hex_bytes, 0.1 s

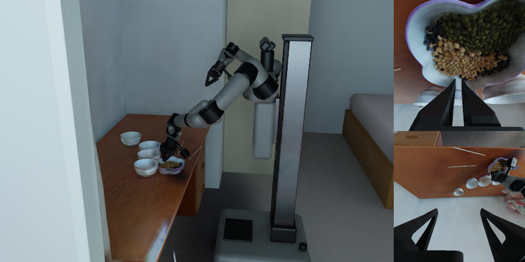R 59 471 2045, -57 82 1, -11 -7 -99, 89. L -160 802 1785, -33 93 15, -41 0 -91, 11. Camera 845, 0 34 94, 100 0 0

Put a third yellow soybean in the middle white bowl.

80080080080080080001F800800800800800800E0C
